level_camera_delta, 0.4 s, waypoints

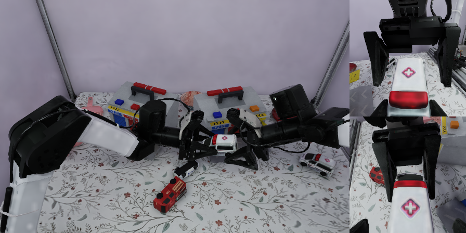R 150 476 442, -79 57 21, 25 -2 97, 91. L 102 484 456, 98 7 -19, -20 8 -98, 45. Camera 657, -1 64 77, 100 1 0

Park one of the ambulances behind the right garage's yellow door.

R499496502501500501501 L500500500500500500455
